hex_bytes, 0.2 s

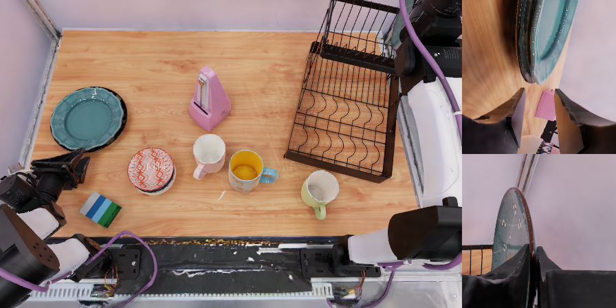R 410 382 502, 52 -5 85, 80 -33 -51, 5. L -392 759 299, 2 39 92, -2 -92 39, 31. Camera 819, 2 93 37, 100 -2 0

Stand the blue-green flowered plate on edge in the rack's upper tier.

7977E37F97FC7F97E9FFF7FF8057FE8087FC80AA65
